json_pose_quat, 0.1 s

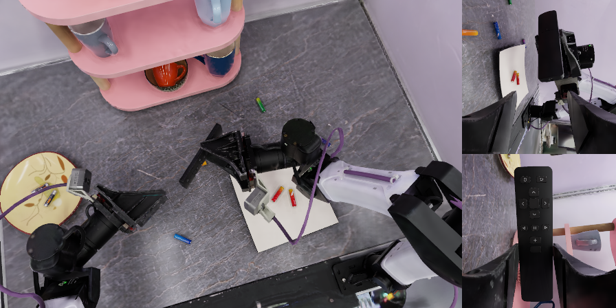R 333 9 149, 8 99 -7, 22 5 97, 38. L 272 131 152, 56 -82 -13, -2 -17 98, 59. Camera 155 13 746, 27 -8 -96, -26 -97 1
{"right": {"position": [0.333, 0.009, 0.149], "rotation": [0.046, -0.110, -0.722, -0.682], "gripper": 0.038}, "left": {"position": [0.272, 0.131, 0.152], "rotation": [0.617, 0.730, 0.181, 0.231], "gripper": 0.059}}

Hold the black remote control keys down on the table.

{"right": {"position": [0.324, 0.001, 0.166], "rotation": [0.012, -0.058, -0.713, -0.699], "gripper": 0.000}, "left": {"position": [0.265, 0.119, 0.165], "rotation": [0.657, 0.701, 0.175, 0.214], "gripper": 0.060}}
